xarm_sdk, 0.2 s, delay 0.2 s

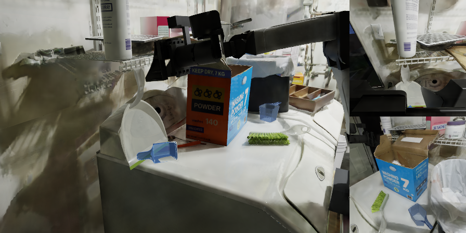R 548 206 260, 98 -1 -20, -1 -100 -1, 73. Camera 87 840 403, 51 -80 -32, -85 -53 0
arm.set_servo_cartesian([547.8, 206.2, 259.7, -178.2, -78.4, -2.2])
arm.set_gripper_position(837)

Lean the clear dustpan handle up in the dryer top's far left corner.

finish()
